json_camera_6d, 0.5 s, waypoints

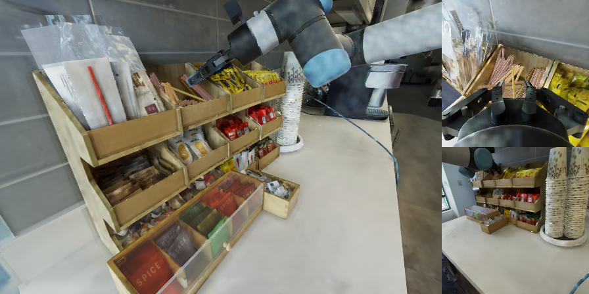R -58 -165 470, -84 43 33, 13 -42 90, 42. Camera 400, -3 -91 -42
{"arm": {"position": [-0.058, -0.165, 0.470], "rotation": [-0.527, -0.795, -0.300, 0.130, -0.424, 0.896], "gripper": 0.042}}

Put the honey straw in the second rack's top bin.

{"arm": {"position": [0.028, -0.181, 0.451], "rotation": [-0.525, -0.796, -0.301, 0.131, -0.425, 0.896], "gripper": 0.043}}
